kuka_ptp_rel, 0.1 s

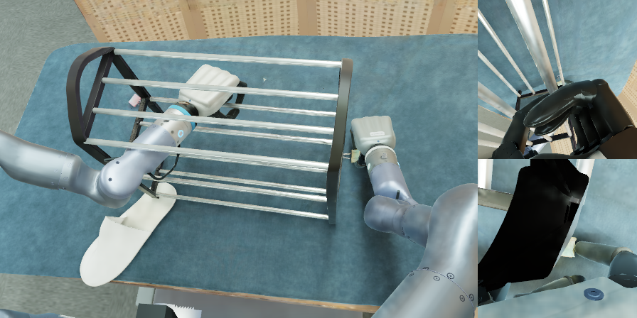R joints 49 -91 13 -59 -45 35 -25, 519 -247 11, -2 19 -98, 99 14 1, 34, tips 8 102 116, 0 133 140, -12 84 85, -29 82 72, -45 83 62. L joints -73 -87 -28 -100 16 61 59, 499 0 205, 16 -47 -87, 93 -23 30, 0, tips -7 95 105, 10 105 139, 21 81 96, 34 87 76, 51 86 67. Camera 2 -197 893, 47 22 -85, 16 -97 -17

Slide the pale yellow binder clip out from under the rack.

R: PTP_REL {A1 -2.06, A2 1.75, A3 -0.38, A4 -0.91, A5 -4.05, A6 -0.09, A7 3.05}
R: GRIP(0.0)
